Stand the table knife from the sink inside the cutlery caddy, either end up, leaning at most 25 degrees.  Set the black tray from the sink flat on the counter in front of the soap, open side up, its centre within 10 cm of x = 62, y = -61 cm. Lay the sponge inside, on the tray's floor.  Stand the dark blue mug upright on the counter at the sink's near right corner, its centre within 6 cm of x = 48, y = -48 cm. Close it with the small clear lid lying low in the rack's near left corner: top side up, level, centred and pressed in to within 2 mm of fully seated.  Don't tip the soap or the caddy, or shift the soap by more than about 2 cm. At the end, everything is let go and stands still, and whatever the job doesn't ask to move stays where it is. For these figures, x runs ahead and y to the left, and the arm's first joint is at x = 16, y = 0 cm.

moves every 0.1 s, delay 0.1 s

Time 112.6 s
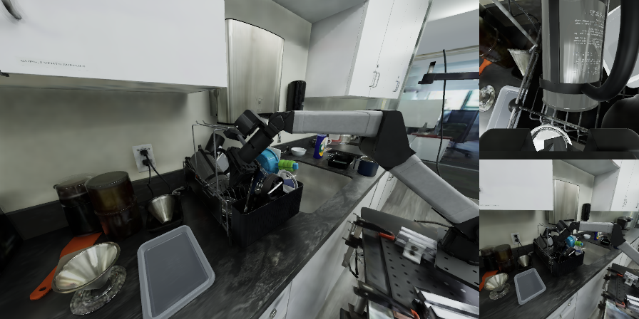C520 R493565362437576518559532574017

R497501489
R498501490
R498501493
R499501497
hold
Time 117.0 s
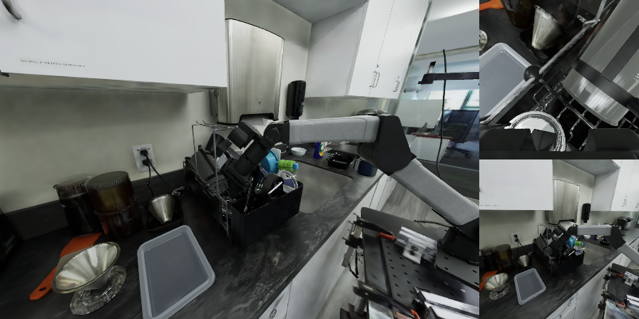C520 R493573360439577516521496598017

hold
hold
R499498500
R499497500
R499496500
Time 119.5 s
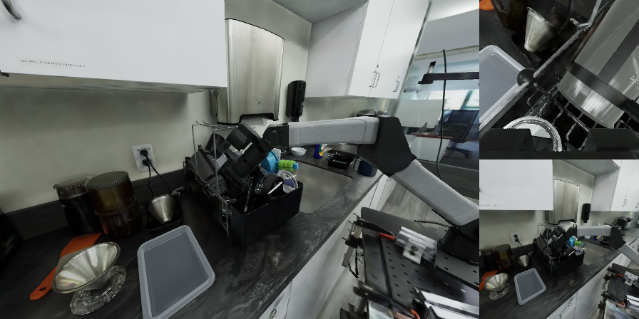C520 R492574362439576523525492596017

R503516498502506497500
R502514498501504497500
R503512500500503498500
R503511502500502498500
R504511501
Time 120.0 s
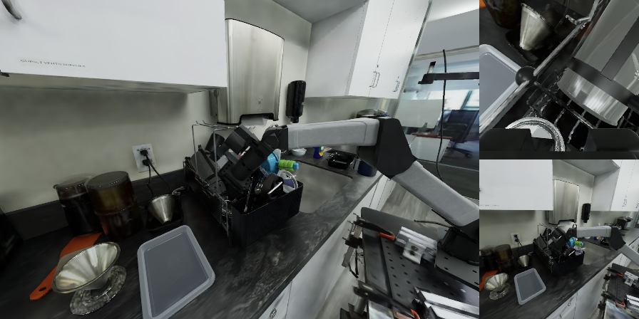C520 R492576361441576527530489595017

R503512501
R504511500
R503507500
R501504500
R501504500
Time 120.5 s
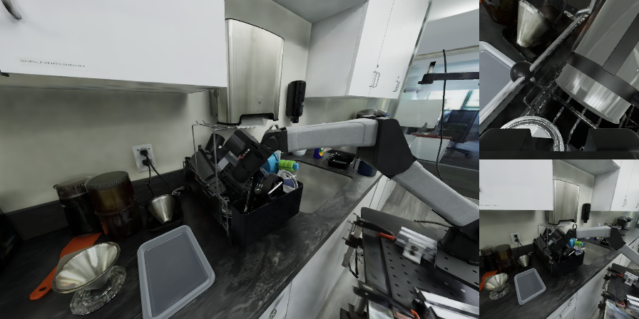C520 R492578361442577528531489594017

R500500500
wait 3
R500500500500500500482
R499500500500500500482
R499499501500500501492
R499498501500500501492
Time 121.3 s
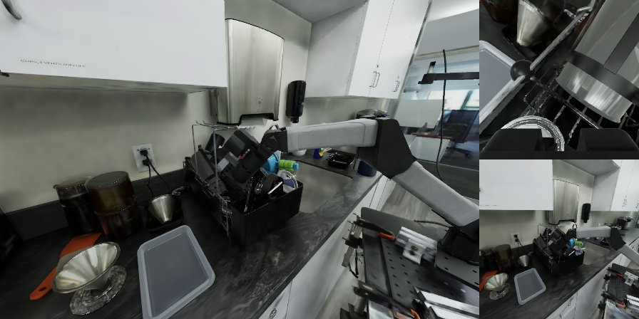C520 R492578361443577528531489594008

R499499501500500501492
R499494501498498502492
R498490501496497504492
R498485498494495505492
R498481497492494506492
R499476497490493507492
R499471496490492507492
R502466497490493508492
R503461498489495508493
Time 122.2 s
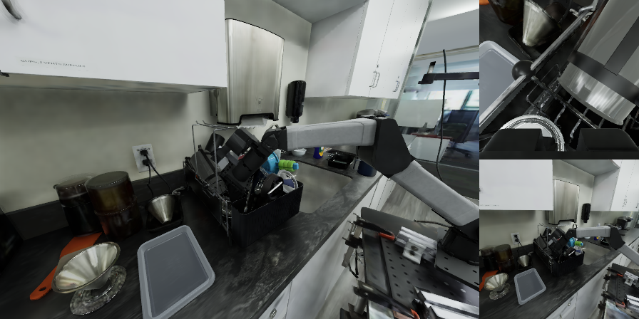C520 R492578360441578522528494596007

R505456500488499509493
R506450502488502510493
R506445506488507512493
R506439506488511513494
R508434508489515512494
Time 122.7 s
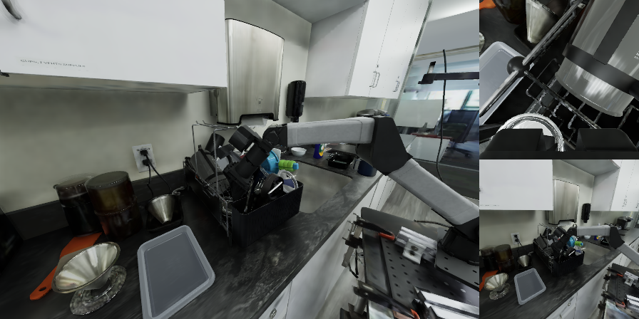C520 R494576360441580511530509595006

R511434508489518511494
R509432506490519512494
R508429504492520513494
R508422505495519515494
R509419505497518515494
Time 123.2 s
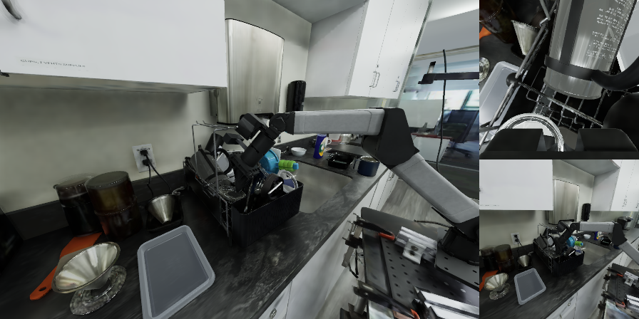C520 R498566360440579513548523585006

R515417504500515514494
R518416504503512513494
R513429504504507512494
R521427502509502511494
R532426500513499509494
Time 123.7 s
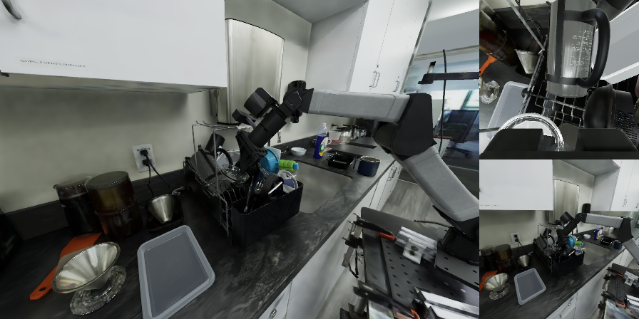C520 R501551361438576521558526577006

R545423499517496507494
R536438499514496506494
R538443499515495504494
R528464499511496502494
R520477499508497501494
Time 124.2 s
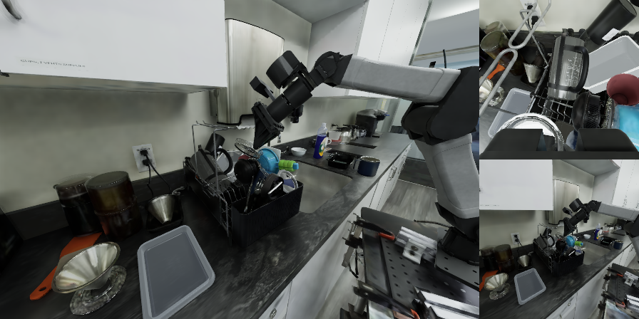C520 R512530362433568531555518581006

R512481498505497502494
R510482497503498503494
R509480497503498503494
R509480496502498504494
R508479497502499504494
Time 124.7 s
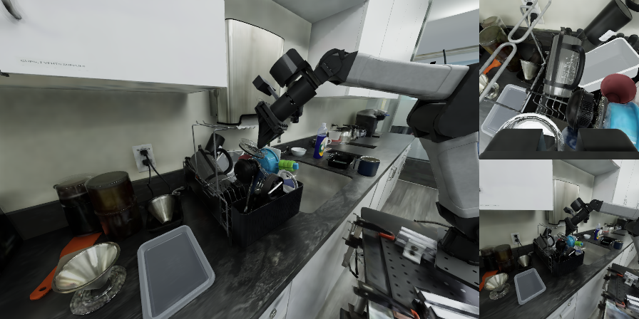C520 R515530363434568532554513583006

R506482497502499504494
R502489498
hold
R498506499
R498507499
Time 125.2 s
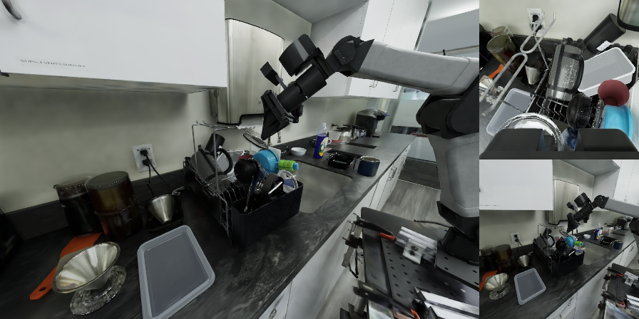C520 R517524362431564533553514584006

R498505500
R498503500
R498502500
R498502500
R498502500
R498502500
R498502500
R498502500
R498502500
R498502500
R498502500
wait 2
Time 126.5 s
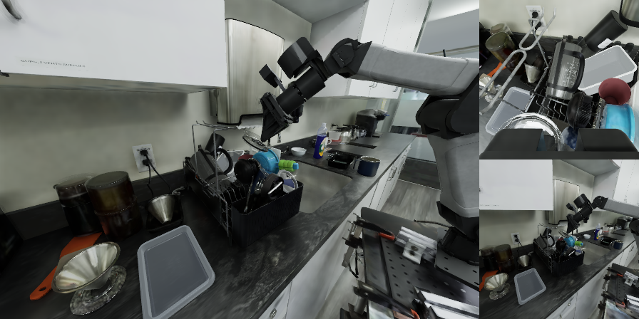C520 R517525362431565533553514584006

hold
R500498500
R500498500
R512497510499504500494
R523497520498508500494
R534497527498511499494
R533494525498510500494
R536487526499511502494
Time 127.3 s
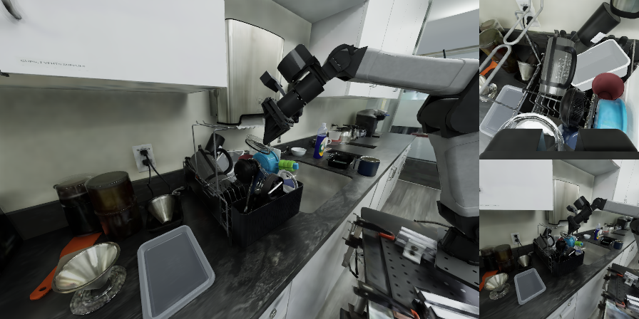C520 R519528364434567534556513582006

R539485525499511502494
R544486529499513501494
R536488523499511501494
R537491522499511500494
R540494523498512500494
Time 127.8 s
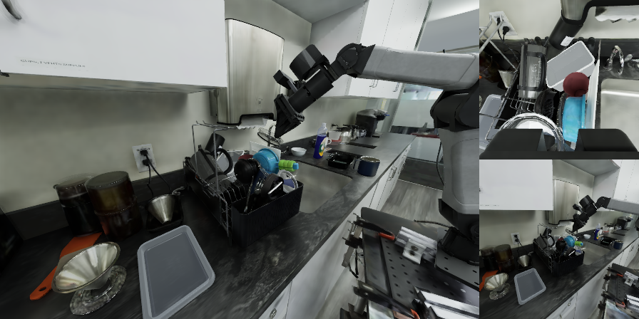C520 R531525376439567542566515574006

R546495528498513499494
R538494522499511500494
R538493519499511500494
R540494519498511500494
R546495524498513500494
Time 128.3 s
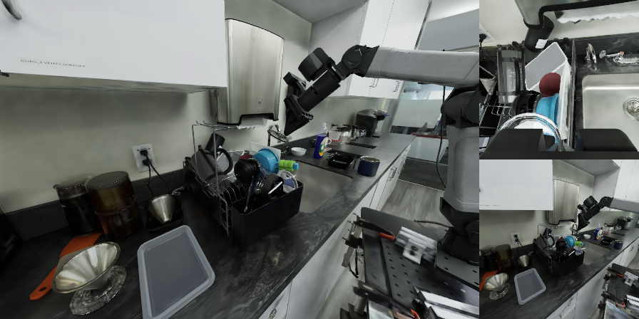C520 R542525386445569548575515565006

R539495518498511500494
R539497514498511500494
R541498514498511500494
R548499518498513499494
R539497514498511500494
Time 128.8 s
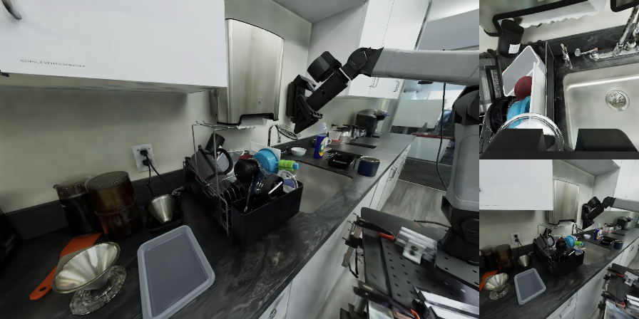C520 R555525395453570554583515553006

R539499511498511500494
R542501510498512500494
R549503514497514500494
R539500510498511500494
R539501509499511500494
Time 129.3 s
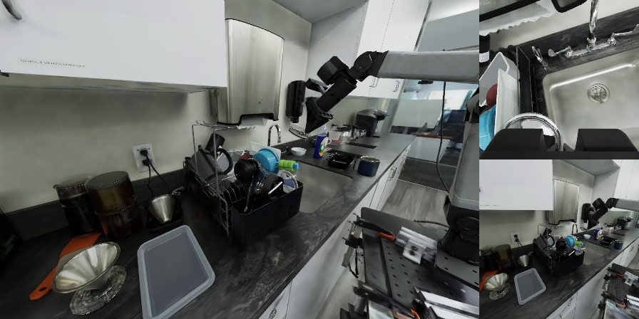C520 R567527401461572557589515542006

R542503508498512500494
R549504512498514500494
R539501509499511500494
R537501508499511500494
R540502509499511500494
